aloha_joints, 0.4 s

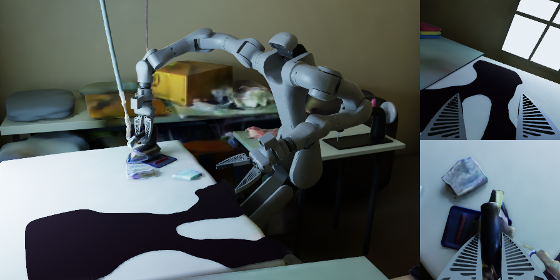R joints 62 -74 -147 -96 50 -51 48, 345 -448 107, 12 12 -99, 69 -72 0, 41. L joints 141 -18 -9 -168 -16 31 -12, 222 258 174, 94 0 -35, 11 -94 31, 119. Base. Camera 814 1510 820, -36 -87 -34, -92 39 0
[2.456, -0.310, -0.156, -2.925, -0.287, 0.533, -0.201, 0.99, 1.090, -1.300, -2.565, -1.672, 0.868, -0.891, 0.837, 0.34, 0.000, 0.000, 0.000]

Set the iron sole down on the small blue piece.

[2.456, -0.310, -0.156, -2.925, -0.287, 0.533, -0.201, 1.00, 1.189, -1.315, -2.579, -1.756, 0.851, -0.988, 0.875, 0.00, 0.000, 0.000, 0.000]
